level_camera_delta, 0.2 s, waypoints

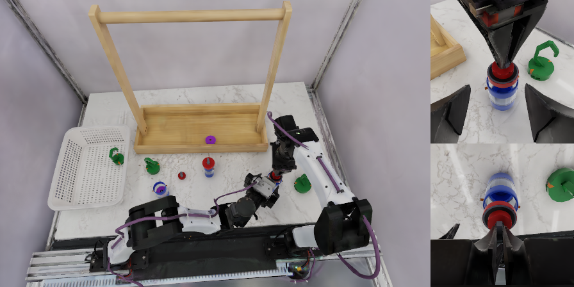R 213 826 361, 0 98 21, 100 1 -7, 7. L 176 836 325, 63 5 77, 77 1 -63, 68. Camera 965, -1 87 50, 100 1 0

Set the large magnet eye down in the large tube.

R502483504503542496493 L500500500500500500499
